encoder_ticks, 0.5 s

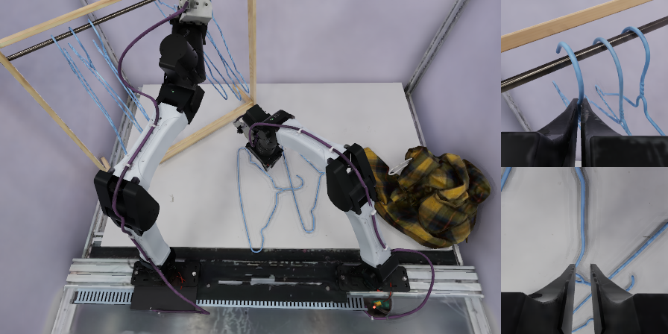R joints 41 129 112 -59 0 -2, 346 3 72, 18 17 -97, 69 -72 0, 17. L joints -21 100 103 21 -27 28, 518 207 519, 93 12 36, 23 -94 -27, 4. Camera -160 16 962, 49 4 -87, 3 -100 -3
2517,3514,3318,1379,2046,2024,17,1806,3182,3218,2285,1745,2370,4

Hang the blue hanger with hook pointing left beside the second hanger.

2517,3560,3312,1423,2044,2025,17,1811,3203,3271,2206,1731,2315,0
